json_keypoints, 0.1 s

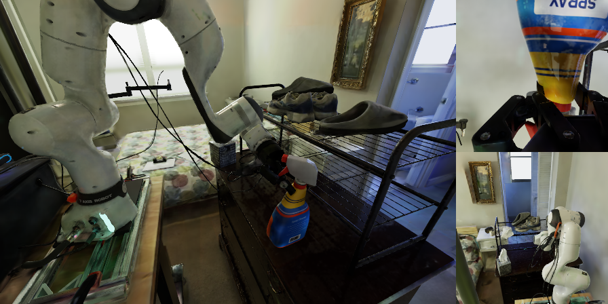R 534 -211 225, 12 -94 -31, 98 16 -12, 42. Camera 273 -552 528, 20 88 -43, 97 -25 -5
{"arm": {"points": [519.9, -97.9, 261.8, 504.0, -216.2, 228.6, 564.6, -206.2, 221.3]}}

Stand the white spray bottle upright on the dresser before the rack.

{"arm": {"points": [517.8, -98.0, 242.1, 521.7, -215.1, 213.8, 544.8, -211.2, 210.8]}}
